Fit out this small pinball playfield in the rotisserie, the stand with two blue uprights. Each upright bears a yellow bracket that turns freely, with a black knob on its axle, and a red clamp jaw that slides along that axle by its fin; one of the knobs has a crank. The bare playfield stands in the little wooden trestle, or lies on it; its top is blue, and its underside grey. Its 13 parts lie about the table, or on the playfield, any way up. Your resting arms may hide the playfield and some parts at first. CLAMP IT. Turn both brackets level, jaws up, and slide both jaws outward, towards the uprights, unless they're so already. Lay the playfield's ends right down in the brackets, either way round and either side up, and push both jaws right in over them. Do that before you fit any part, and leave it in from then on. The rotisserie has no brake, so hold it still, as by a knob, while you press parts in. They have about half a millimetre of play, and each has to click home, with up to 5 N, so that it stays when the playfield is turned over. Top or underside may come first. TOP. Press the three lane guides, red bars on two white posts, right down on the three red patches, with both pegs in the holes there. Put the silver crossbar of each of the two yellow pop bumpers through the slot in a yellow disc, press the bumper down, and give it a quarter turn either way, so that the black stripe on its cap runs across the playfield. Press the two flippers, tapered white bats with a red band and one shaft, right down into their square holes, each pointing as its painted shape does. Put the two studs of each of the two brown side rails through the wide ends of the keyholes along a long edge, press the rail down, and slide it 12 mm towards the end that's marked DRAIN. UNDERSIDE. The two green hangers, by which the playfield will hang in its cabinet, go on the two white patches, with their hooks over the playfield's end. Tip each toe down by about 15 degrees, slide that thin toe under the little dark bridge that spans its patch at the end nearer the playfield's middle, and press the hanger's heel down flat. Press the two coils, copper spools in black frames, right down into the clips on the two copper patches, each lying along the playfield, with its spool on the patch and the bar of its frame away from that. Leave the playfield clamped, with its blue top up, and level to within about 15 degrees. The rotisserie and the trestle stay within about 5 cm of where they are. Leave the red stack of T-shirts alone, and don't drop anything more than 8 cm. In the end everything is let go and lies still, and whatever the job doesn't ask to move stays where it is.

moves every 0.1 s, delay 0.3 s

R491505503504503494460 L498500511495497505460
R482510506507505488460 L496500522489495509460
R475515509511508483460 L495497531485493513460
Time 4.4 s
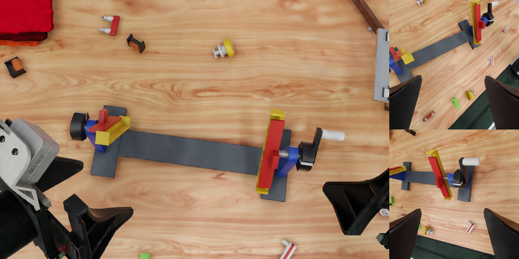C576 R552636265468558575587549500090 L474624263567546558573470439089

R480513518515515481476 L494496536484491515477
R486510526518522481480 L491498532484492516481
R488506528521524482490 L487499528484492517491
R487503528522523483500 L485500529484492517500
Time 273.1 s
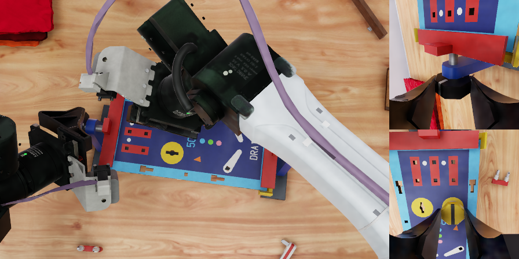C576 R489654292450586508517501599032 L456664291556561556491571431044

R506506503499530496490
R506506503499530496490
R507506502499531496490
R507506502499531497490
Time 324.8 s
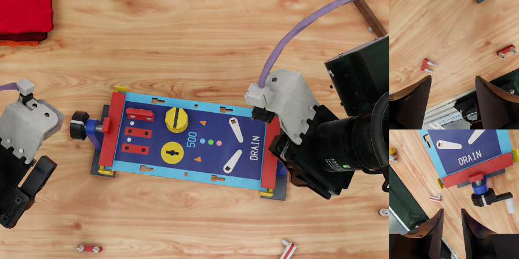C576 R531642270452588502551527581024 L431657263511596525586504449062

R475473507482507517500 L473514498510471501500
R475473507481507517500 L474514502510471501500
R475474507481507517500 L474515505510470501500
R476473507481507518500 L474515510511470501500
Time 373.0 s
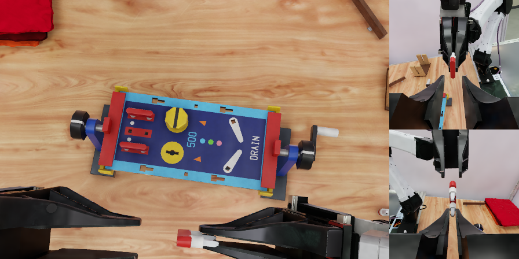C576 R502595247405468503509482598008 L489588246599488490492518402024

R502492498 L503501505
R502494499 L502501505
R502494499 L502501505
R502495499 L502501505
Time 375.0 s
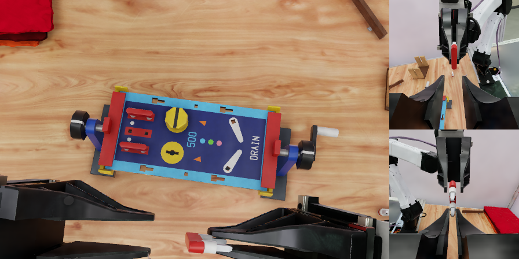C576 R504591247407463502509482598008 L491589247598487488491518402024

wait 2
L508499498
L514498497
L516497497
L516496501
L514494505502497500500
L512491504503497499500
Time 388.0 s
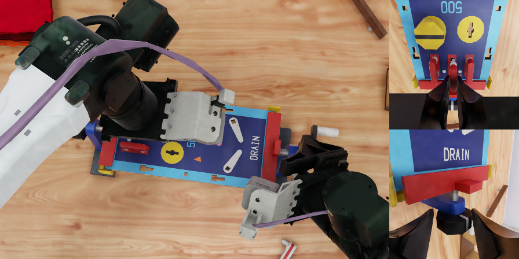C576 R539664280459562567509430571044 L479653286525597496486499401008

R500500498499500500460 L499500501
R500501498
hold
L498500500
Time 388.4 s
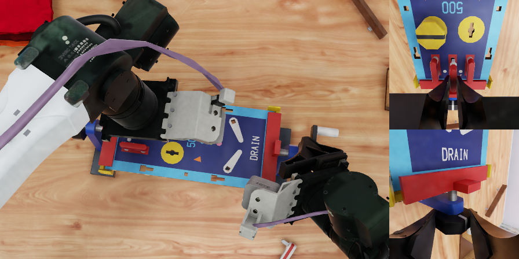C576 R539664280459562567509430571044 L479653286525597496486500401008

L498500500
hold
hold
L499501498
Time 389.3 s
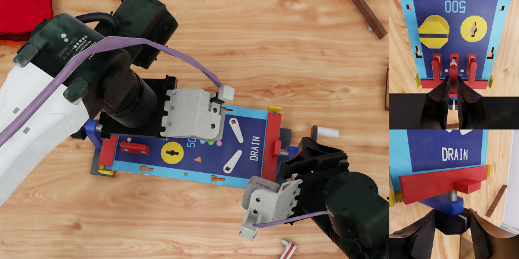C576 R539664279459562566509430571044 L479652287525597496486500401008

hold
L499500499
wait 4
L499502500499500500493
L499504500
L499505500498500501493
L500507499
L500508499
L501508500498500501493
L500510499497500502493
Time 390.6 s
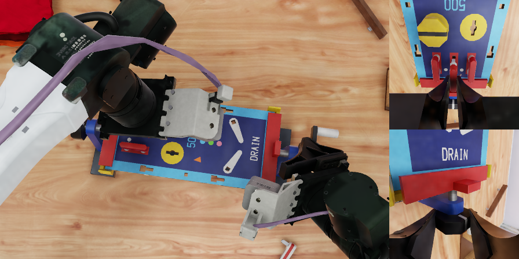C576 R539664279459562566509430571044 L478653287525597495486499401008

L501512499497500502493
L500510499497500502493
L500507499
L500506499
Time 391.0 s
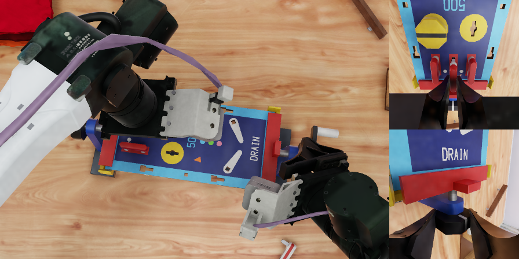C576 R539664279459562566509430571044 L478655287524597494486497401008

L500506500
L500506499
L500506499
L500505500
L500502500
hold
L500498500
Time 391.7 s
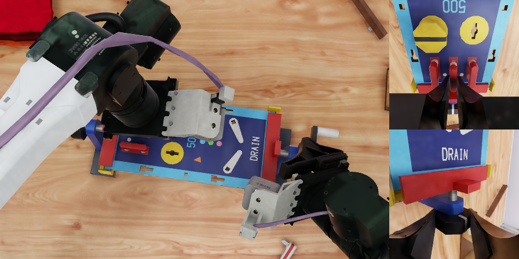C576 R539664279459562566509430571044 L478657287523597492486495401008

L500498500
L500498500
L500498500
L500498500
L500498500
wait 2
L500500499
L499503498
L498505497
L498506496
L497507496
L497509495
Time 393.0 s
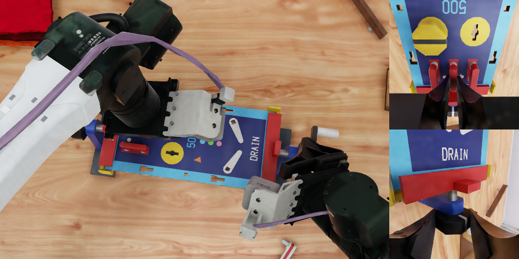C576 R539664279459562566509430571044 L478657287523597492486495401008

L497509496
L497509495
L497509496
L497509495
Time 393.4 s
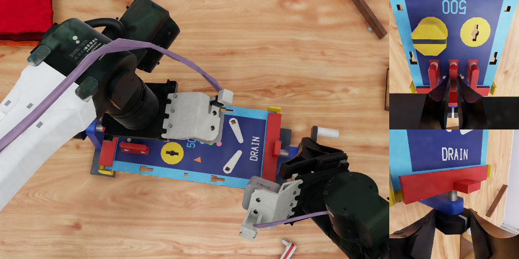C576 R539664279459562566509430571044 L478657286524597494486497401008

L497509495
L497509495
L497509495
L497509495498500502493
L497509495498500502493
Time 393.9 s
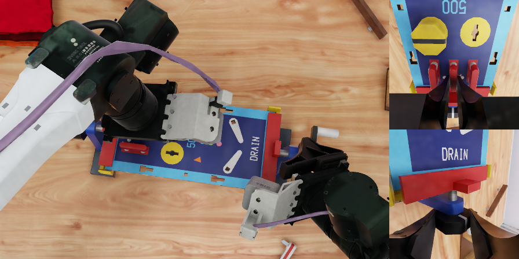C576 R539664279459562566509430571044 L478657286524597494486498401008

L497509496498500502493
L497509496497500503493
L497509496497500503493
L497509496497500503493
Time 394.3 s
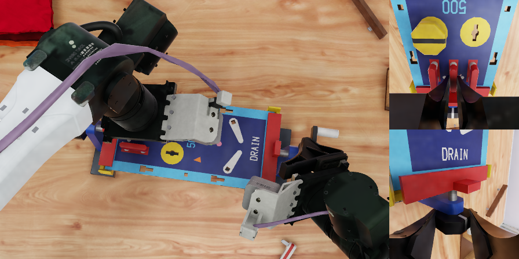C576 R539664279459562566509430571044 L478657286525597495486499401008

L497509496497500503493
L497508497497500502493
L497508497497500502493
L498506498498500502493
L500504498499500501493
L502501499500501500493
L502499500501500499493
L501499500501500500517
L501500500501500500517
L500499500501500500515
L503496503
L504494504
L504494504
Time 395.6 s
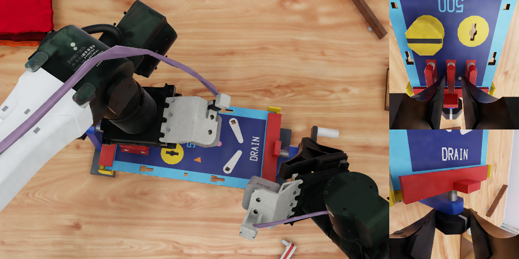C576 R539664279459562566509430571044 L477659285523597494486497401024

L504494503
L504488503
L504482503
R500500500500500500520 L504475503
R500500500500500500520 L502471502
R506490489500500500520 L500469500
R509474484504500502500 L499469498
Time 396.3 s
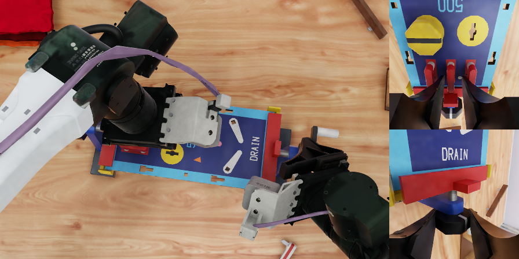C576 R540665279459564565509431572052 L478655287525597496486499401024

R509461478504500503500 L498477497
R506454476503500504500 L498488496
R500459484502499504500 L497499495496500502500
R490456493502500507500 L498502496497500502500
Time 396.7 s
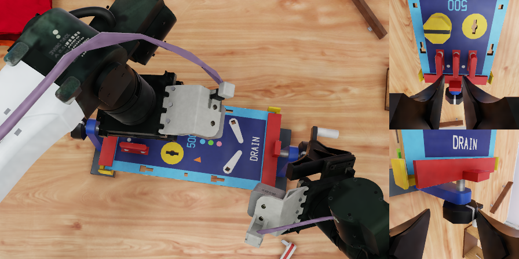C576 R543662274460565565509432573064 L479646288526596499486503401024

R482456499501501509500 L500501498
R473449503501500511500
R475453507504501512500
R469458505503501514500
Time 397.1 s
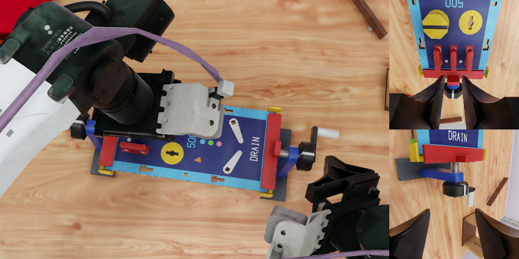C576 R543652267458566562509435576064 L478646286525597497486500401024

R463464501501501517500
R456463499500501519500
R451468498499502523500
R450479495498502524500
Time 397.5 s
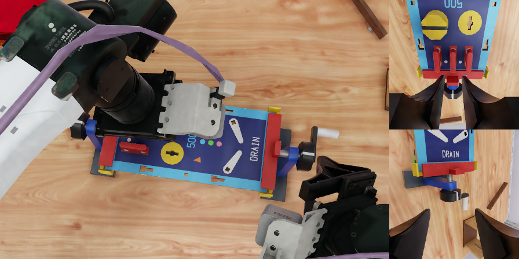C576 R535644264452566557513441580064 L478646286524597496486499401024

R449486494498502525500
R447487493498502526489
R447490491498503527489
R448495488496503526491
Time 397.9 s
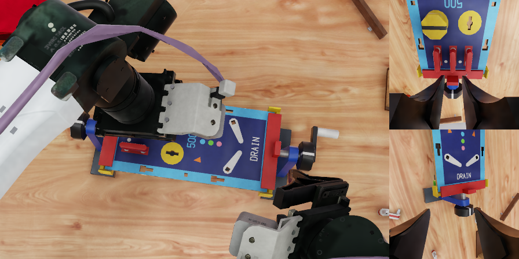C576 R524644259445567550519452586063 L478646286524597496486499401024

R450497485495502526500
R450496484494502526500
R450496482494502526500
R459490490497502523500
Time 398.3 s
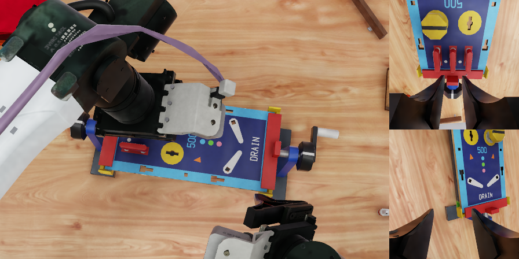C576 R513649251437564543525464590053 L478646286524597496486499401024

R460495491498502522500
R461499492498503522500
R457507487496501522500
R462502491498501520500
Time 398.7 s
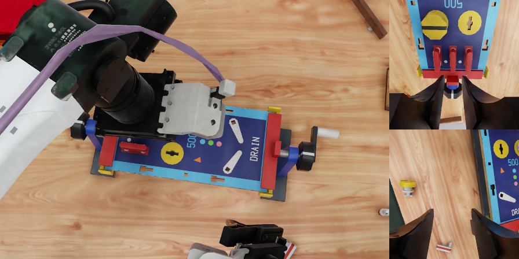C576 R507653245431562538528474592053 L478646286524597496486499401024

R465502494499501521500
R466502494499501522500
R466508491499501522500
R469504493500500519500
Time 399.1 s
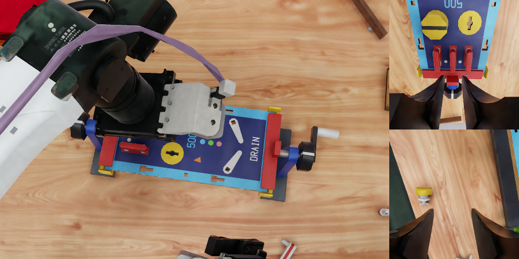C576 R501663240429562534530483594053 L478646286524597496486499401024

R472497494500501520500
R474489496501501521500
R477489496501501521500
R481491496502500518500
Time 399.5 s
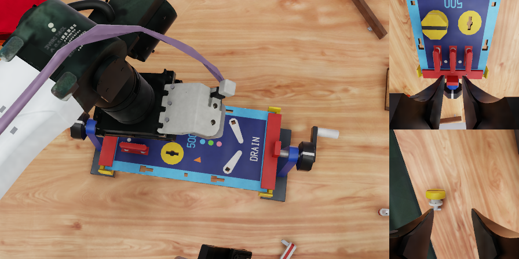C576 R498673236427561530531490595053 L478646286524597496486499401024

R482489498502500517500
R481485499503500517500
R481484499503500517500
R482484499503500516500
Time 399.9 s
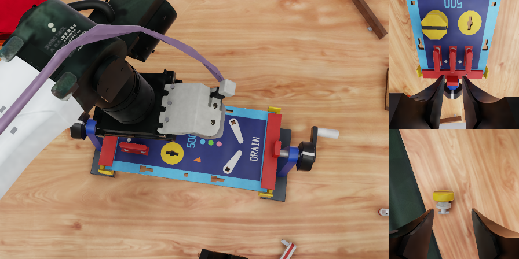C576 R498678233424559528531495595053 L478646286524597496486499401024

R483485499503500515500
R484484500503500515500
R484483501503500514500
R485481502504500514500
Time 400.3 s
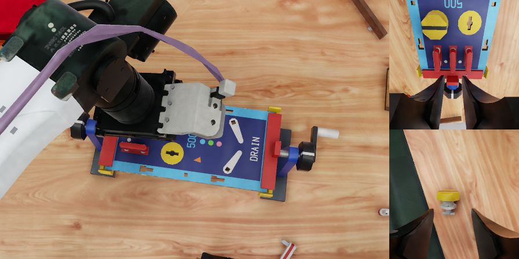C576 R497681231422557527531497595053 L478646286524597496486499401024

R485479503504500513500
R485478503504500513500
R486479503504500512500
R486479503504500512500
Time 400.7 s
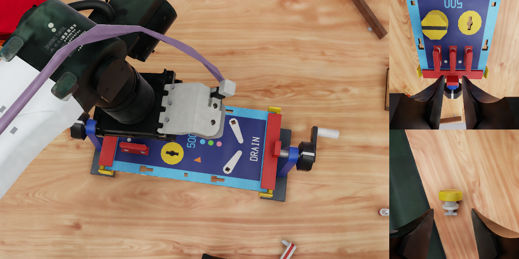C576 R497681231422556527532498595053 L478646286524597496486499401024

R487480503504500512500
R487481503504500511500
R488483503503500509500
R489485503503500508500
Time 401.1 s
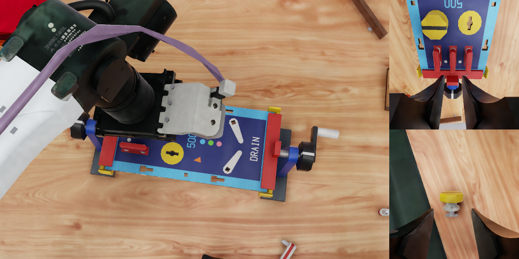C576 R496680231420554528532498595053 L478646286524597496486499401024

R492489502502500506500
R495492501501500504500
R498497500
hold
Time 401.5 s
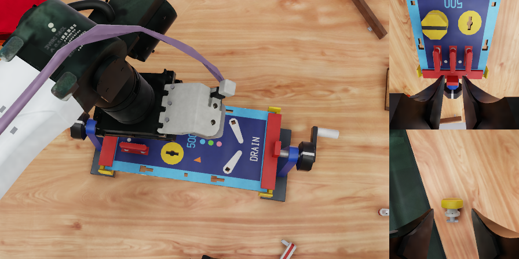C576 R493677232416547529533499595053 L478646286524597496486499401024

hold
R501502500
hold
hold
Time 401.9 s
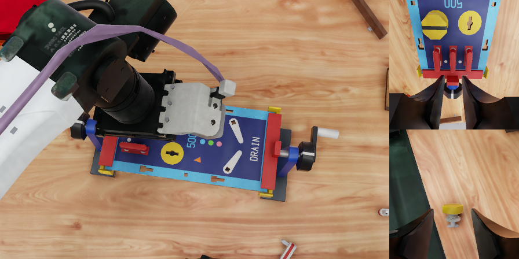C576 R493676232416545529532499595053 L478646286524597496486499401024

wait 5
R499507500501500499500
R497512501501501500500
R496512501
R495508502501501503500
R493500503502501505500
R491497503502501506500
R492499504502501505500
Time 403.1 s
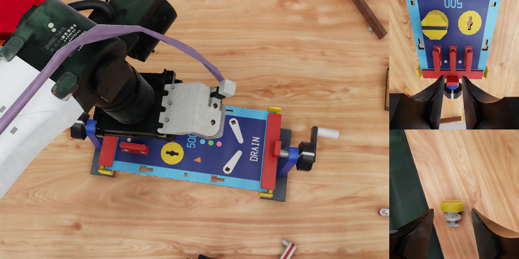C576 R493682231418549529532498595053 L478646286524597496486499401024

R493500504501501504500
R493501503501501504500
R494498503501501504500
R495495503501501504500
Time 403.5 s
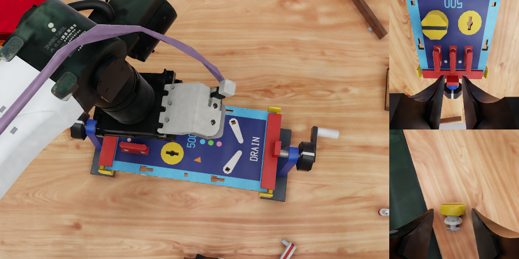C576 R492684232417548529532498595053 L478646286524597496486499401024

R496494503501501504500
R497494503501501503500
R497495502501501503500
R498496502
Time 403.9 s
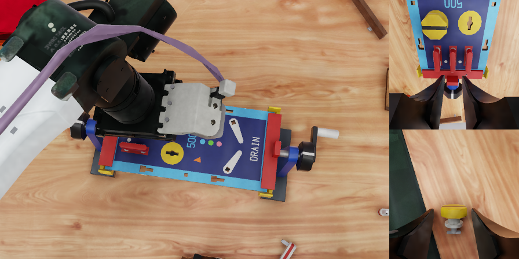C576 R491685232417547529532498595053 L478646286524597496486499401024

R498496502
R499498502
hold
hold
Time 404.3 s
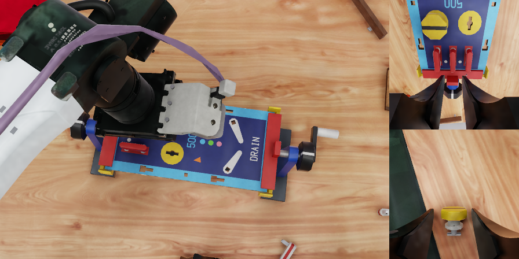C576 R490683232416545530533498595053 L478646286524597496486499401024

hold
hold
hold
R501501500500500500460
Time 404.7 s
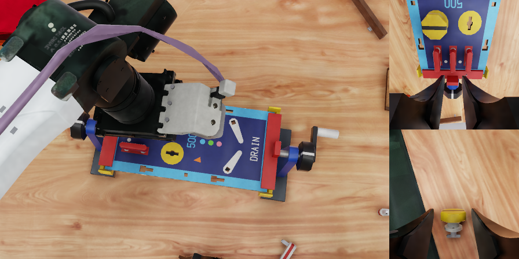C576 R490683232416544531533498594053 L478646286524597496486499401024

R501500500500500500460
R501500500500500500460
R500500500500500500468
R500500500500500500468
R500500500500500500468
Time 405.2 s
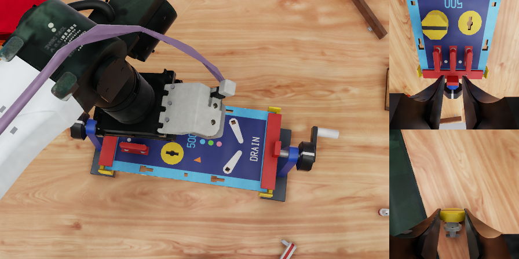C576 R490683232416544531533498594032 L478646286524597496486499401024

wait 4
R500487500 L501494497496496495525
R500474500 L503487493492491490525
R501460502501501500490 L505480490488488486519
R498450506502501501490 L505477486485486484500
